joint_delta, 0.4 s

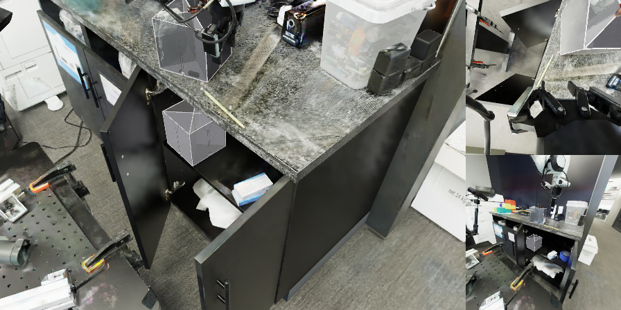R joints 15 37 -21 -81 21 118 54, 734 23 532, 5 13 -99, 90 41 10, 61. Camera 261 -601 1028, 43 53 -73, 78 -62 0

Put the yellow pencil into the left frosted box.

R448523502490554498507501
